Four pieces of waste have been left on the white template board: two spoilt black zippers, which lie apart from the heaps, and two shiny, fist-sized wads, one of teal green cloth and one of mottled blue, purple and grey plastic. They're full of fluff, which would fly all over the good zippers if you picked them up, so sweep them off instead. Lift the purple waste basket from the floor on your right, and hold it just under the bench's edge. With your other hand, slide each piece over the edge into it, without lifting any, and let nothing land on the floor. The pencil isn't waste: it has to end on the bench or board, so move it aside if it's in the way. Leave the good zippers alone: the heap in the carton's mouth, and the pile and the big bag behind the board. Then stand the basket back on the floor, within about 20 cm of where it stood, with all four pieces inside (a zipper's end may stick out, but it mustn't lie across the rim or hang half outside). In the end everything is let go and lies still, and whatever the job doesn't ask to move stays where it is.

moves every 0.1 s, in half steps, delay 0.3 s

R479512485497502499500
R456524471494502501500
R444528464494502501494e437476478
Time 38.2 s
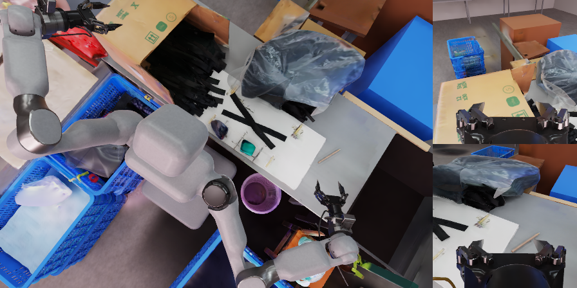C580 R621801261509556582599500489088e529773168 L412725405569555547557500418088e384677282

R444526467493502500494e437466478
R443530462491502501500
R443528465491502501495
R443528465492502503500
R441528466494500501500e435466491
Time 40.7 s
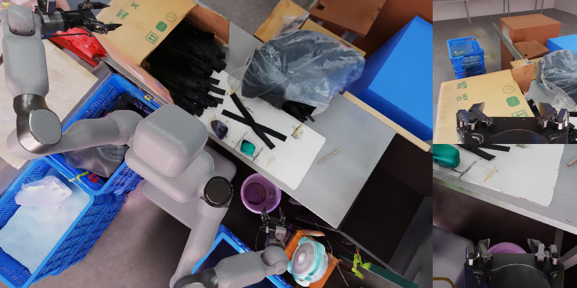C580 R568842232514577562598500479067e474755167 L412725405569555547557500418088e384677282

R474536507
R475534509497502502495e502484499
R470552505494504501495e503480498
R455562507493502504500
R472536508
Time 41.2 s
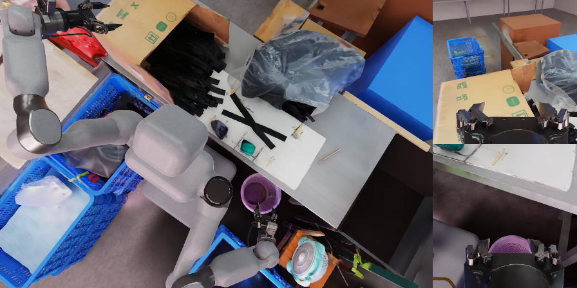C580 R562852232514580559597499477066e472754168 L412725405569555547557500418088e384677282

R478536509498502501500
R474554507496502500500e516498495
R464566511494504501500e522496491
R476542503495500503500
R478542507497500502500
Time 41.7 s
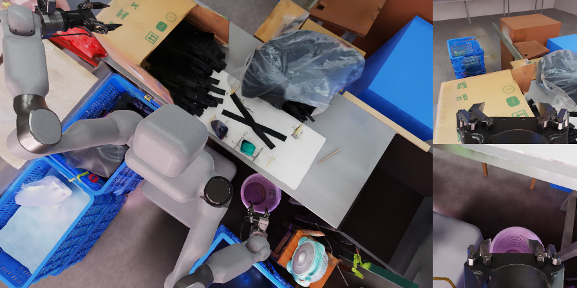C580 R554865234515582555597499475063e472754167 L412725405569555547557500418088e384677282

R484558508494502499500
R475570513494504501500e526524493
R485542507e531504490
R485544507
R489560509496500498500
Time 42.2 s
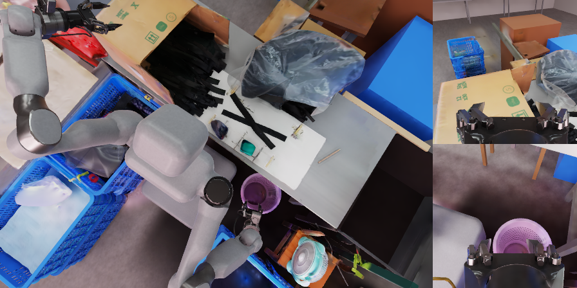C580 R549879236516585550596498473063e476757166 L412725405569555547557500418088e384677282

R485572514494500499500
R490544511e520524497
R496544509497502499500e524526497
R495560510494502499500
R489574516494500499500
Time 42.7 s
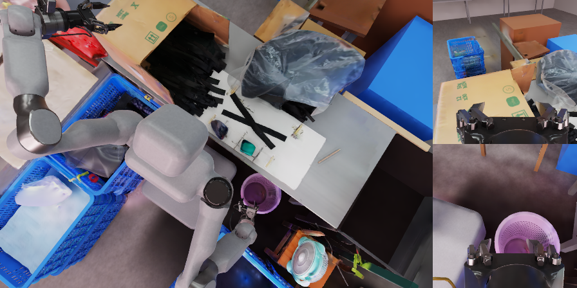C580 R546892239516587547596497473063e481765166 L412725405569555547557500418088e384677282

R496544509
R495544508497500499500
R496562509494502499500
R492574517
R495546510
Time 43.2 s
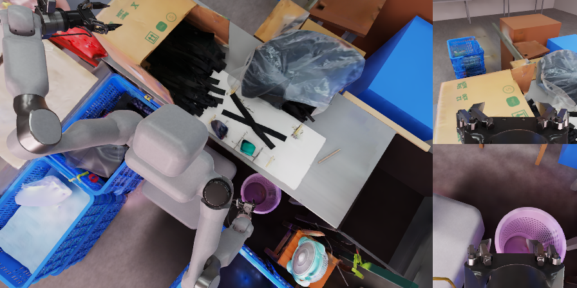C580 R546907241518588543596493473063e485776167 L412725405569555547557500418088e384677282

R495546508496500498500
R496562509493500497500e517544515
R489572516494502499500e519554519
R495544508
R494546509496500500500
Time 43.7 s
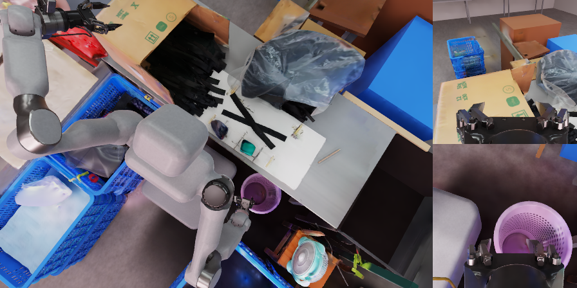C580 R545922245520589540596491473063e487787171 L412725405569555547557500418088e384677282

R496562509
R492574517496502500500
R493548504
R494542509497500499500
R497548507496500498500
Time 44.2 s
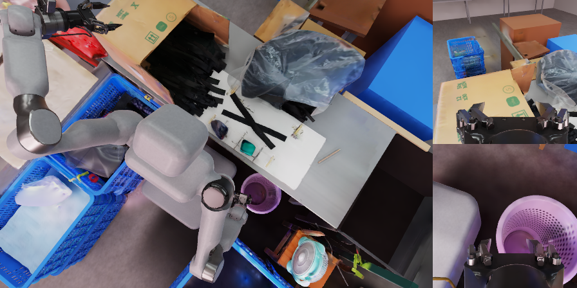C580 R544934248521591537595489472063e489797175 L412725405569555547557500418088e384677282

R493550511e517532520
R493542507497500499500e518524514
R496532505
R496526505497500499500
R497522502
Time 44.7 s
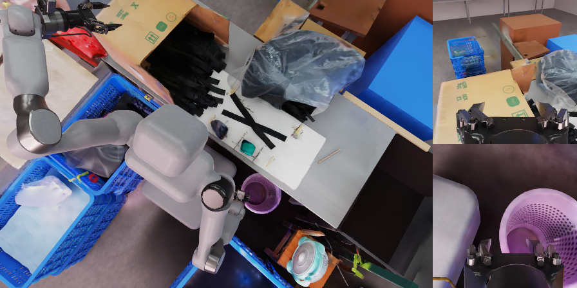C580 R543945250522591535595487472063e491805181 L412725405569555547557500418088e384677282

R495518503
R497514502
R498514504497500499500e515506502
R497514502e518506503
R498512504
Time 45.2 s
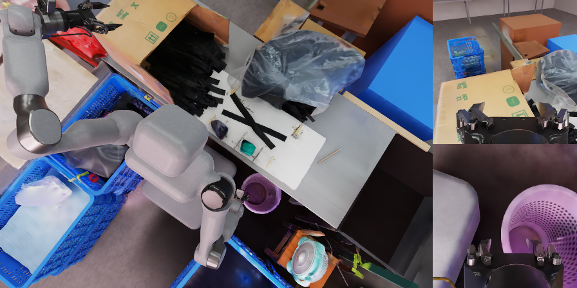C580 R543950251523592533595487472063e493809183 L412725405569555547557500418088e384677282

R498512501
R498506501
R497502499
hold
hold
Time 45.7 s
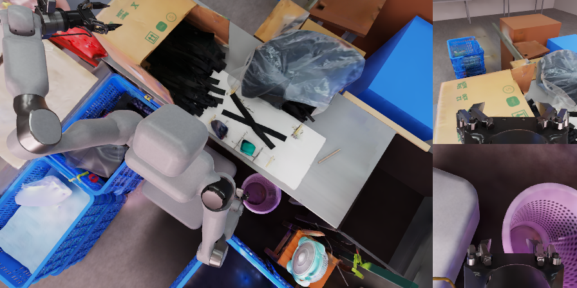C580 R543952251523592532595486472063e495812186 L412725405569555547557500418088e384677282

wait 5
R505528511500500500493
R510554520500500500493
R514566526500500500490
R516564521497500499494
R512558519
R506532510
R506528506500500500494e523516518
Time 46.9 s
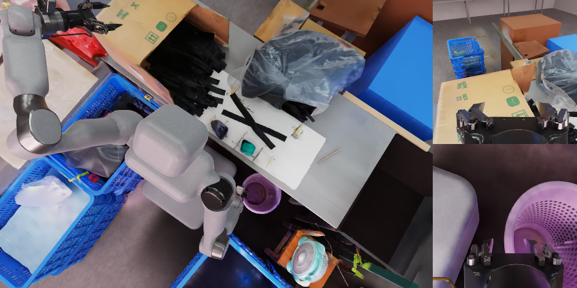C580 R545964256523592532595486473052e498818192 L412725405569555547557500418088e384677282

R510530508500500500494e527518523
R511530510
R509520506
R503518505500500500494
R506516506500500500494
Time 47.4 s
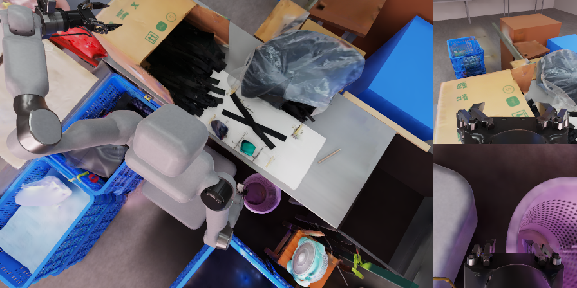C580 R546972259523592532595486473046e502824199 L412725405569555547557500418088e384677282

R505514504
R505512504
R503512505e520506509
R504510507e520504509
R508510505
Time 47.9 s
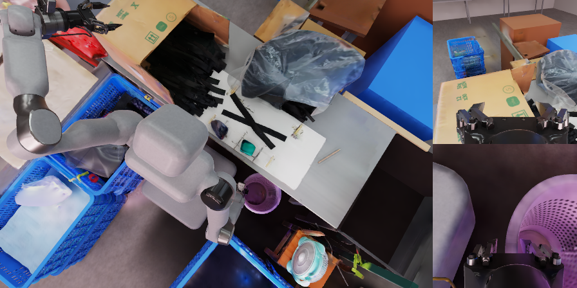C580 R547976260523592532595486472041e504827203 L412725405569555547557500418088e384677282

R506506501
R503502501500500500460
R501500502500500500460
R501500502500500500472
R493498504501500502485
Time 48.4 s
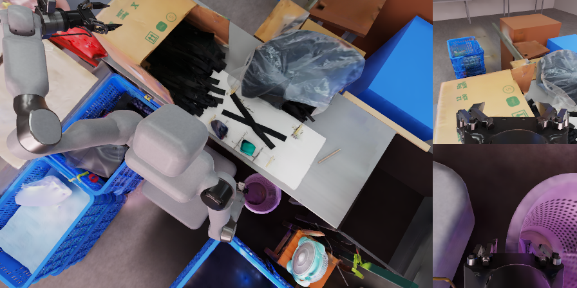C580 R548978260523592532595486472028e506828205 L412725405569555547557500418088e384677282

R495498503501500502485
R495498503501500502485
R498498504
R498498504
hold
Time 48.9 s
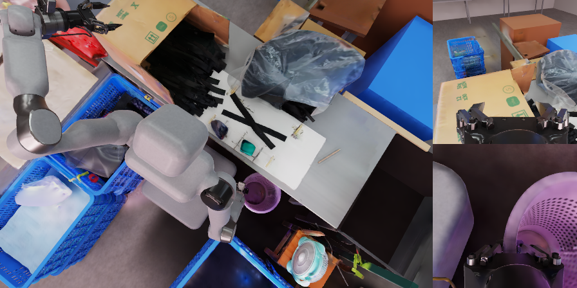C580 R548977260523592532595485472015e506827205 L412725405569555547557500418088e384677282

hold
hold
R493472493500494500490 L528504492499506503500
R488444481500486500490 L555508482500514504500
R498456485499490498490 L545508486500512504500e469518491
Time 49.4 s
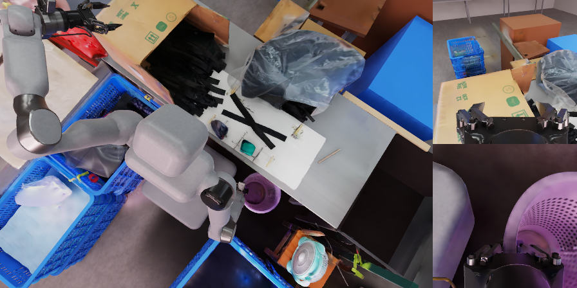C580 R548977261523592532595486472015e506826203 L412725405569555547557500418088e383677281

R499454491501490497490 L545508486499510503495e457524492
R495440489503486498490 L563504480501516502495
R495430473501484497490 L574510475500518504500
R500452486501490497490 L548510486500512504500e474512504
R501452490501488497490 L550510485500512504500e469516507
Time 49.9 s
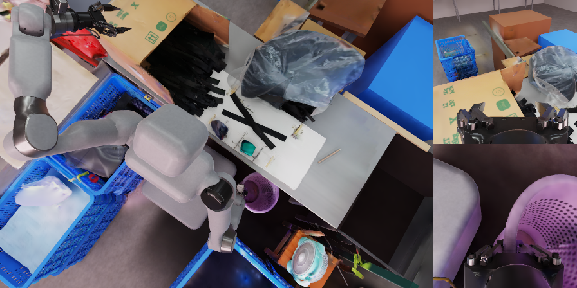C580 R544965256518592535598487482014e506818192 L425727401572557540548501412084e379679281

R499442479501482497490 L563506480500516504500
R500434469501480497490 L574512475499518506500
R502454485501488497490 L549510484499512503500e483506515
R500456486501484497490 L549510484500512504494e477508517
R497444476501478497490 L561508481500516504494
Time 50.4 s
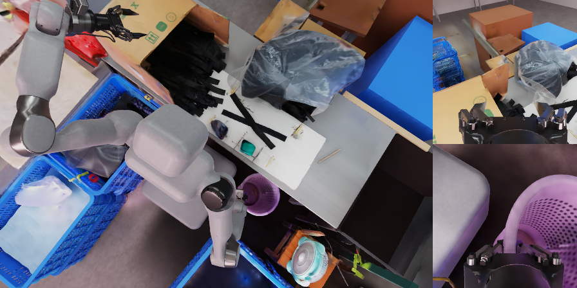C580 R541951249513592536599487496014e510805180 L439729397574560531537503407084e376680283

R499438465501476497490 L572512476499520506500
R500458481501484497490 L549510484499512503500
R502458480501484497490 L549510484500512504500
R497444473501478497490 L560512479500516504500e500494526
R500438462501474497490 L571514474500518507500e501492535
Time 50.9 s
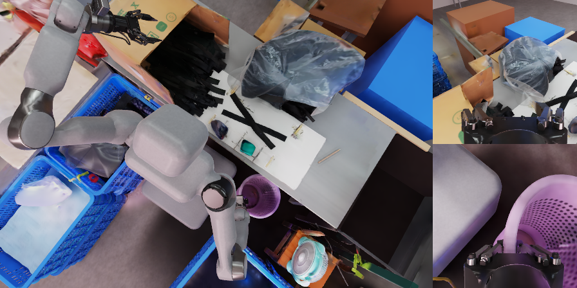C580 R539940243508592538599487511014e517792172 L453732393575563522525504403078e375679288

R500458481502484499490e514454484 L546510483499512506500
R499460479501484497490e511456488 L548512482500512504494
R497448476501478497490 L557518478500516504494
R499442468501474497490 L569522471499520506500
R503462486502484496490 L545516481498512504500
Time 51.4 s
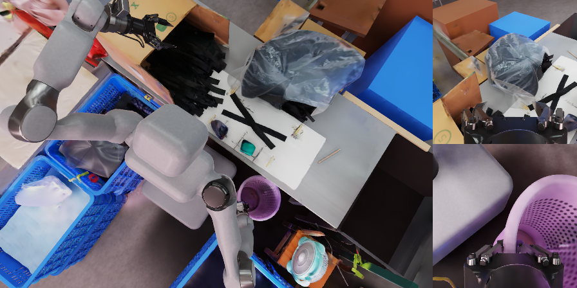C580 R536928236501592539595487528014e523778168 L466734389574566514514506401076e377677294

R503472489501484497490 L541520479500512504500
R503470489502478499490 L552526474500516504500
R505466485502474499490 L561532466499520506500
R504478491501484497490 L538522478500512504500
R502476492501482497490 L537524477505518504494
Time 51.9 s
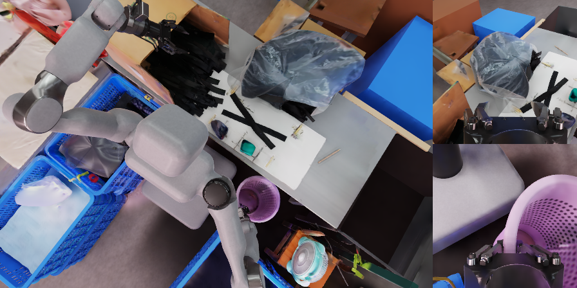C580 R534917229492592539587487548014e531765167 L481740382572569503498506400072e381674301

R500468488502472499490 L547532470509528504494e509496541
R505472492502476499490 L540532473507522503500e507496538
R505474492501476497490 L539532471507522503500
R499468491502470496490 L543540466510528505500
R502474496503476498490e520472509 L536536470506524506500
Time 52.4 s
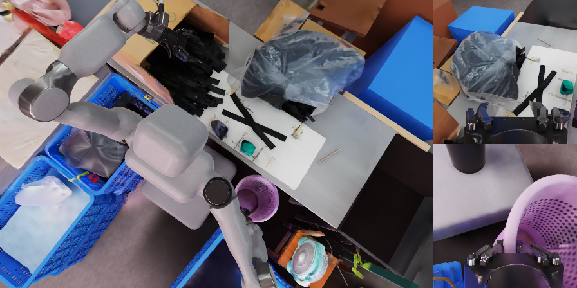C580 R534911225485592536577488562014e539757169 L490746377570571495482511402067e385672309

R499474498502476499490 L533538470505522504494
R496468498502472499490 L538544467509526504494
R498472504502476499490 L531542466508524505500
R494472506502476499490e491480496 L528544466506524506500
R491464508502470499490e476480489 L533550465508526505500
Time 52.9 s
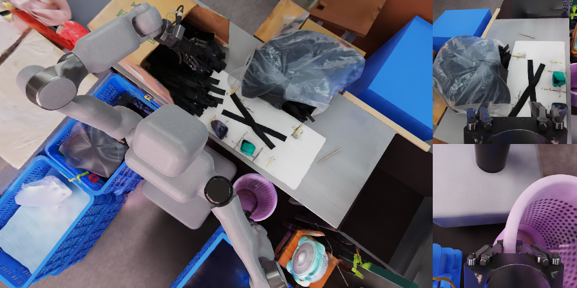C580 R532904222477592532559487580014e544749172 L501756368565575485459518411062e392671317

R494468513503476498490 L529544468508522505500
R492466521504476500490 L528544466508524505494
R483458522503472501490e467486485 L533550463509528504494e534502543
R485462526502476499490e450496477 L529546468508522505500e527504542
R488464534503478498490 L530542462505524504500
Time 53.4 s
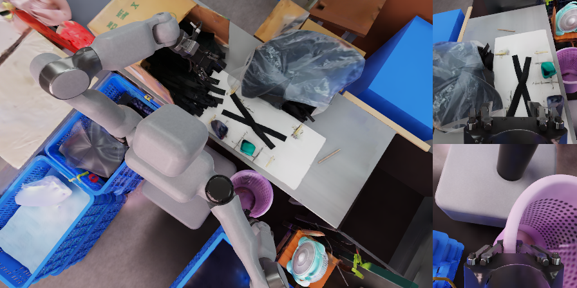C580 R529897222471592526541487591014e543744171 L508765362559578479442522422060e399669324

R485458540504472500490 L534546460508528505500
R482462535504474500490e468504487 L529542468508522505500
R482466532504474500490e458514482 L529540468508524505494e535508537
R483466537503474498490 L534546464509528504494e540514548
R488468538503476498490 L533538465506522501500
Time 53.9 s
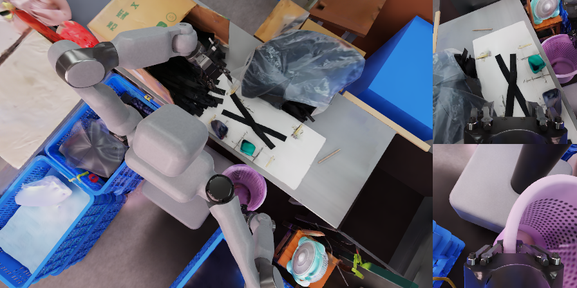C580 R523886227464592517515488598014e537742169 L516778352549582472424525440055e410670333

R478462540504482500490e479512492 L526532470506520499500
R471456544503484501490e465516486 L525532472508522495500
R468450558504486500490 L523534469507524493500e514520548
R471454559506484499490 L526542462508528490500e514526560
R468458551504484500490 L532544454509532487500
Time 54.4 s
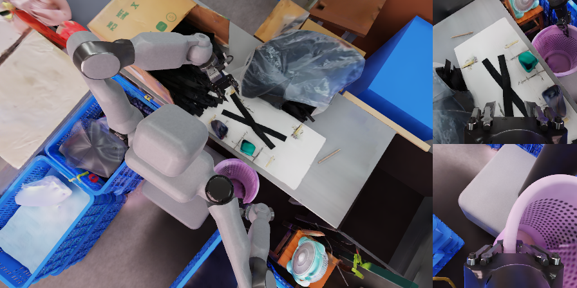C580 R518878234462592510499489599014e533744167 L523786346545584469415530456050e419672340

R481474531503492501490e487522494 L532548449509534487500
R495490518e471524488 L532550449509534487500e541530547
R502500511 L530550450510534489500e537538555
R500500507 L532546449509534487500
R500500504 L534546453510534486495
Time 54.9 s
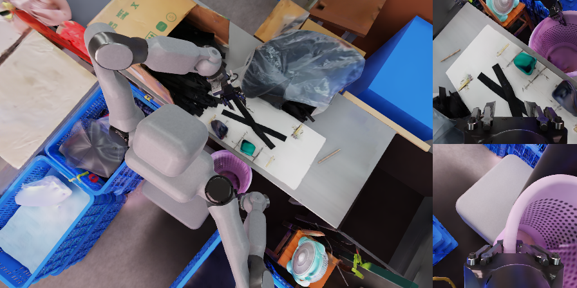C580 R513871242461592508490487599014e531746166 L530797336545583465411542485050e427677350

R500500504 L534548453510534486495e548544546
Re488508496 L534546453510534486495e541554554
Re485510495 L537542451508532486500
L536544452509532487500
L530542458510530489500e543556539
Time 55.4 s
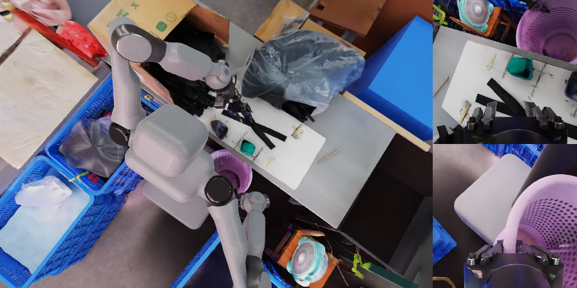C580 R513870243461592509490486599014e529748166 L538810325543581460417553518045e439687360

L521528473506520491500e516556549
L522518475502514492500
L519518478503514493500
L517520478504514495500e515546531
L513516483504512495500e504552540
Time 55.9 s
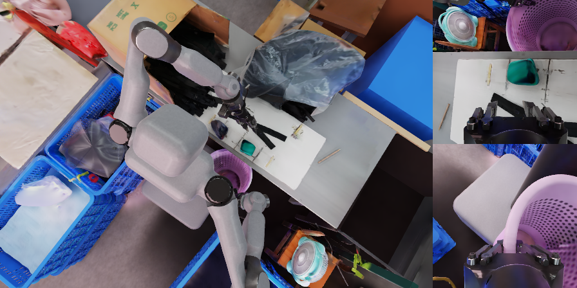C580 R513870243461592509490486599014e528749165 L545818316541580457429558540044e448699369

L514508484501508494500
L511506488502506496500
L509506492501506497500e500536523
L509508492501506497500e496546531
L512506493500504496500
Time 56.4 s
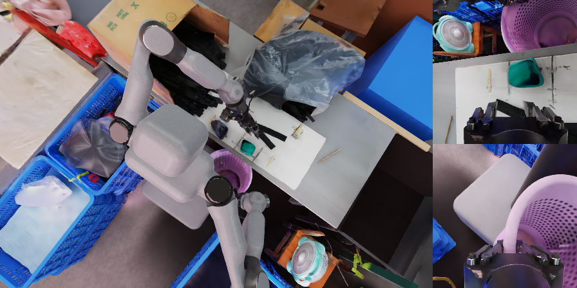C580 R513871243461592509490486599014e528749165 L548822312540580456435559549044e450707374

L508504490501506497500
L507504493e499530517
L504502495e496528517
L505498497
L503498501
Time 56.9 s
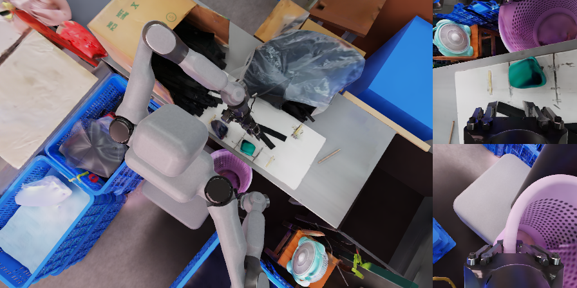C580 R513871243461592509490486599014e528749165 L549824310539581455439559553044e451713377

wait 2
L503526501
L501554502
L494574499
L492576495e512570523
L476550477e498558523
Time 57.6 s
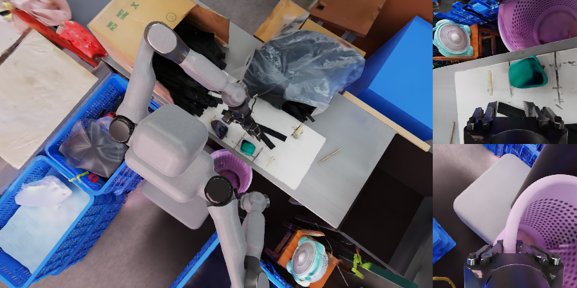C580 R513871243461592509490486599014e528749165 L550829310540580455439560552044e452719380

L463520457
L453502444499504503500
L448502443500504507500
L447502441499504510500e499518506
L451500444499504510500e498526508
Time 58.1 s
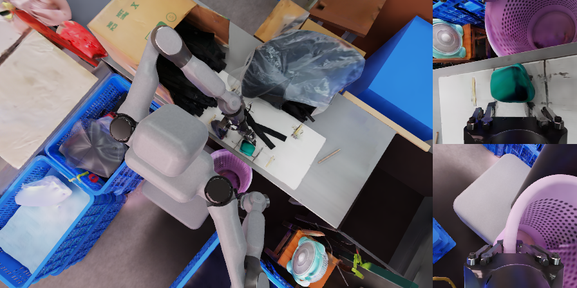C580 R513871243461592509490486599014e528749165 L543840303538581455438558552044e454729383

L467498459497504507500
L474482474498504504500
L473468479499502506500
L481452493e473492510
L494446506e465494512
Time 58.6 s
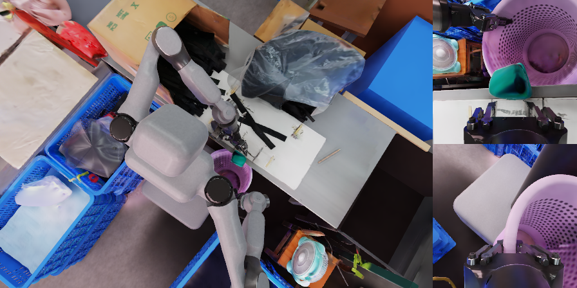C580 R513871243461592509490486599014e528749165 L534839294532583454436555554044e453730384

L499466503
L499488498
L496498498
L496498498
hold
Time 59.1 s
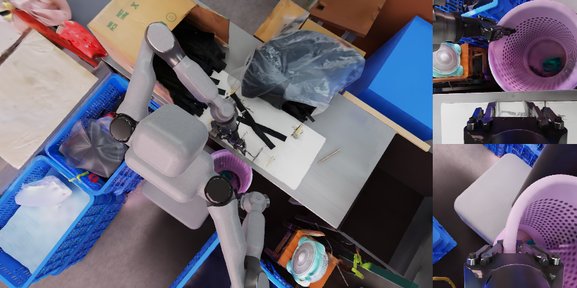C580 R513871242461592509490487599014e528749165 L532830294531583454435554554044e449728385

hold
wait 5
L492492510498490504500
L482486521495482508500
L475478532495474510500
L468472536492468514500
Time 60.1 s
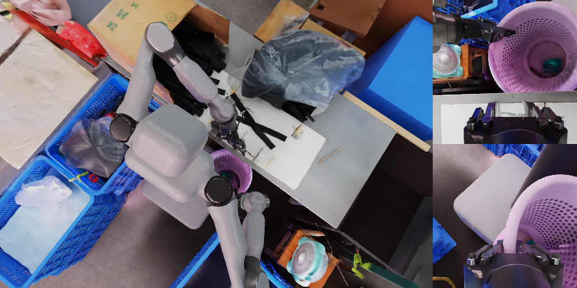C580 R513871243461592509490486599014e528749165 L531830294531583454433554552044e446727386

L465472538492466514500
L466474540494466513500
L467480537493468516500
L468486536492468517500
L471492537492468517500
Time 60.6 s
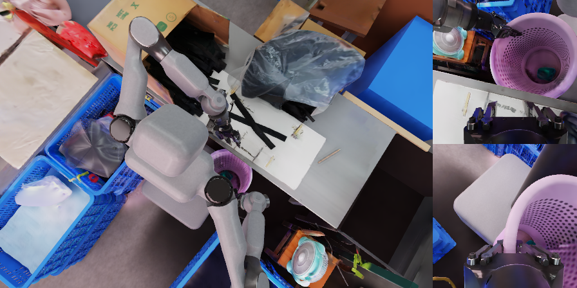C580 R513871243461592509490486599014e528749165 L523824303533584457415546526044e433725388

L470496535493468519500
L470500535491468520500e465488496
L470502535491470520500e466488495
L471506540494470520500
L470506538492468521500
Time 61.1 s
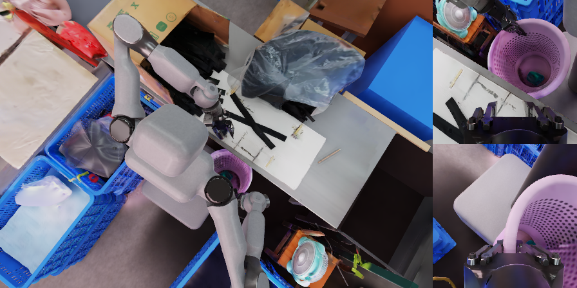C580 R513871243461592509490486599014e528749165 L515821312530586459405532497044e421724389

L472506539491468520500
L472506539491468520500
L474508538492468521500e476482492
L476508536492468521500e481474488
L470512547497466518500
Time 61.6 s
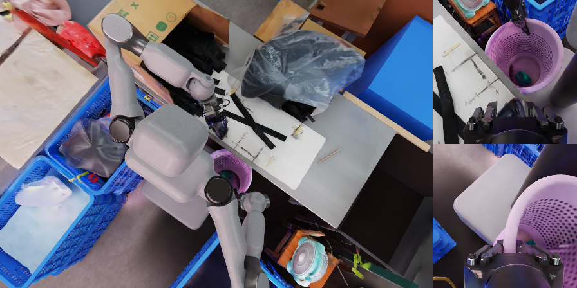C580 R513871243461592509490486599014e528749165 L506822321525588459407510465044e411722388

L468516546501468516500
L474512530500480512500e487466482
L479512523501484509500e499454479
L478514528504484510500
L479514523502484511500
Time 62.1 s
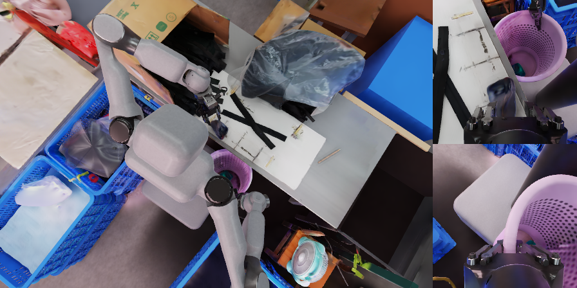C580 R513871243461592509490486599014e528749165 L500824329522590461417497445044e406719386

L486510518500486507500e505466482
L488508515500490504500e512456478
L487508517503492505500
L489508512501494506500
L490508511501494506500e515470483
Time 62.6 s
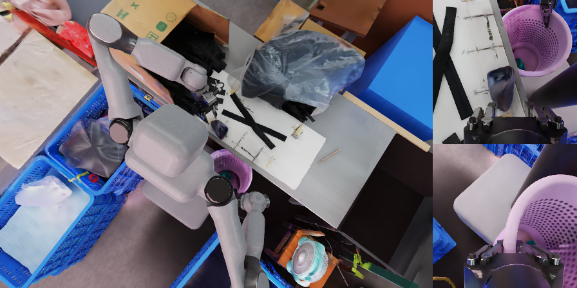C580 R513871243461592509490486599014e528749165 L496826334521591465425492435044e406711382

L491506513500492504500e519462478
L492506517502492503500
L493506511502496503500
L496506505e512482490
L498504504e512484490
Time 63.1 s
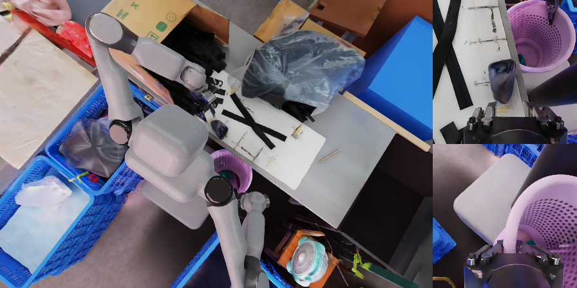C580 R513871243461592509490486599014e528749165 L494827336520592466429490430044e408705379

L497502507
L499502506
L499502503
L499502503
hold
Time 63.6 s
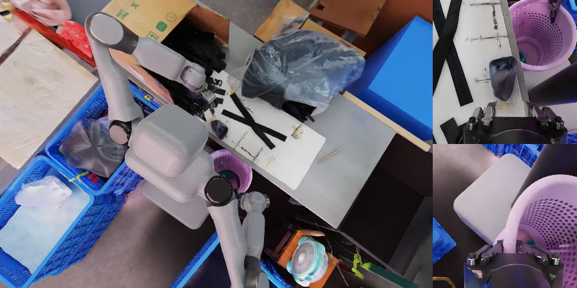C580 R513871243461592509490486599014e528749165 L494829337519592467429490430043e412704378

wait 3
L499528503500500500493
L499556506500500500493
L499568498498500501490e552518515
L504568495498500501493e560516512
L515542483
L529516470
L543500463
L545500462497498499500e559496492
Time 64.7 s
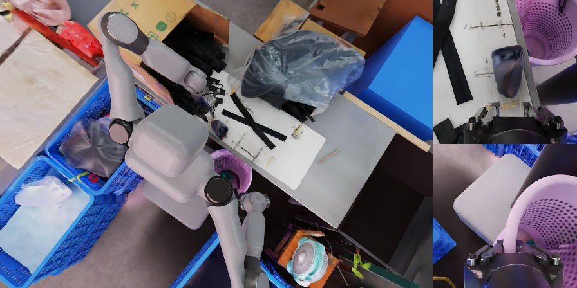C580 R513871243461592509490486599014e528749165 L495842336519592467430489430032e421706380

L549500458496498498500e559496489
L552500458496498498500
L552498458493500497500
L549498462
L542498473499514491500
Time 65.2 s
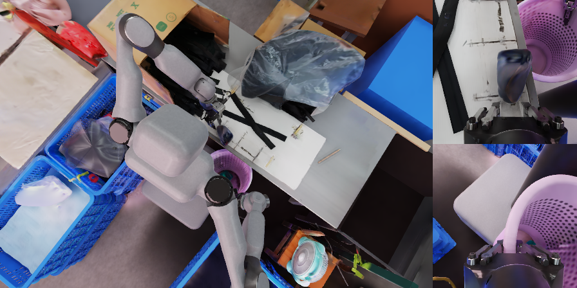C580 R513871243461592509490486599014e528749165 L506843326520592465431488429032e434708380

L535498480503526486500
L530500488503530486500
L529500486505534485500
L529498489504534483500e510522508
L525496484504532483500e504526514
